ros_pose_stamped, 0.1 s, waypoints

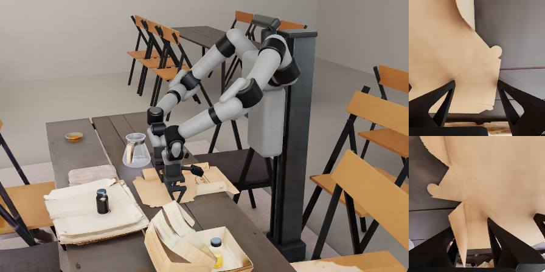R 435 19 16, 0 4 -100, 4 100 4, 46. L 436 182 14, -2 -4 -100, 6 100 -4, 84. Camera 871 1701 821, -32 -88 -34, -94 34 0
right_pose: {position: {x: 0.4345, y: 0.0192, z: 0.0159}, orientation: {x: -0.020, y: -1.000, z: -0.021, w: 0.002}}
right_gripper: {position: 0.0456}
left_pose: {position: {x: 0.4356, y: 0.1817, z: 0.0138}, orientation: {x: -0.029, y: -0.999, z: 0.022, w: 0.007}}
left_gripper: {position: 0.0836}

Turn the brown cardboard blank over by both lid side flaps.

right_pose: {position: {x: 0.4355, y: 0.0336, z: 0.0147}, orientation: {x: -0.012, y: -1.000, z: -0.025, w: -0.001}}
right_gripper: {position: 0.0460}
left_pose: {position: {x: 0.4396, y: 0.1916, z: 0.0118}, orientation: {x: -0.021, y: -1.000, z: 0.015, w: 0.002}}
left_gripper: {position: 0.0846}
